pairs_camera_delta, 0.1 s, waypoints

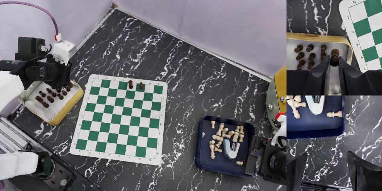R 326 202 575, 9 9 99, 97 23 -11, 69. L -281 -56 753, 27 -11 96, 88 43 -20, 14. Camera 768, -1 -40 -92

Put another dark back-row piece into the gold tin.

R: position x=-1 y=+1 z=+0 rotation rx=+0.2 ry=-0.5 rz=+0.0 grip=+1 | L: position x=+2 y=+19 z=+38 rotation rx=+0.1 ry=+1.4 rz=+1.0 grip=-14
